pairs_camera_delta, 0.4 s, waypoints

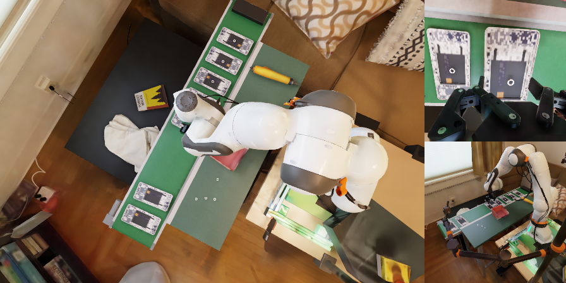R -92 -88 1102, -3 11 99, -43 90 -11, 80. Camera 1407, 0 -10 -100

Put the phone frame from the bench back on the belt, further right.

position x=-35 y=+49 z=+6 rotation rx=+0.8 ry=+1.9 rz=+1.2 grip=-40
